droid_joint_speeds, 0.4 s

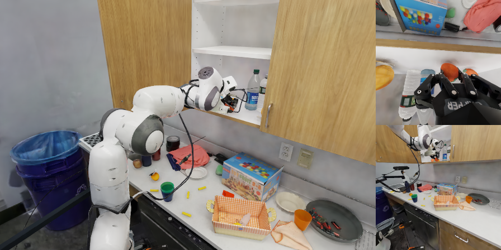R joints -22 5 43 -98 -2 152 -2, 715 260 546, 71 29 -64, -39 92 0, 44. Camera -51 -567 938, 47 78 -42, 86 -52 0

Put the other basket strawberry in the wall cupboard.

[0.00, 0.01, 0.00, 0.01, -0.01, 0.00, 0.01, 0.95]
